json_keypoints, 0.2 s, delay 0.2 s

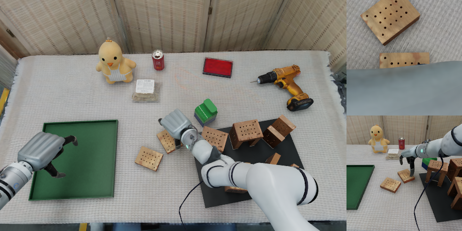R 497 -7 60, -19 37 -91, 89 46 0, 98, tips -23 69 144, -25 156 149, -37 81 95, -41 87 70, -53 92 57. L 381 301 201, -9 -33 -94, 97 -26 0, 85, tips 0 75 139, 12 150 148, 23 82 97, 37 84 82, 59 86 88. Camera 197 -27 902, 41 1 -91, -3 -100 -2
{"right": {"points": [518.8, -51.2, 169.6, 444.4, -34.4, 59.9, 548.8, 19.8, 60.4], "thumb": [-23.3, 68.8, 144.4], "index": [-25.1, 155.7, 149.1], "middle": [-36.6, 81.0, 94.6], "ring": [-41.2, 86.9, 70.3], "little": [-53.4, 91.5, 57.4]}, "left": {"points": [391.8, 340.2, 313.8, 432.1, 287.3, 201.0, 330.7, 314.3, 200.9], "thumb": [0.4, 74.8, 139.1], "index": [12.0, 149.7, 148.1], "middle": [22.7, 81.8, 96.9], "ring": [37.0, 83.9, 82.0], "little": [59.2, 85.5, 87.6]}}

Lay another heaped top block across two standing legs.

{"right": {"points": [519.1, -48.8, 162.6, 442.0, -32.8, 53.3, 550.6, 23.8, 53.6], "thumb": [-23.3, 69.3, 144.2], "index": [-25.3, 155.2, 149.1]}, "left": {"points": [391.7, 340.4, 313.8, 434.4, 286.8, 201.1, 328.5, 315.1, 200.8], "thumb": [0.3, 75.5, 138.7], "index": [12.1, 148.9, 148.2]}}
